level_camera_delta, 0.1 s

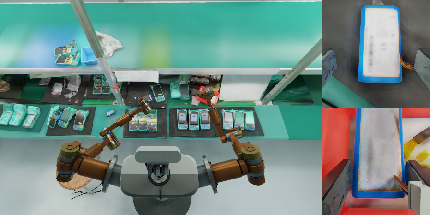R 325 1259 776, 27 82 50, 88 0 -47, 36. L -213 1283 739, -26 82 50, 89 0 46, 56. Camera 1327, -1 89 46, 100 1 0

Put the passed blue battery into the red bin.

R500504500500500500489 L500503501500499500499
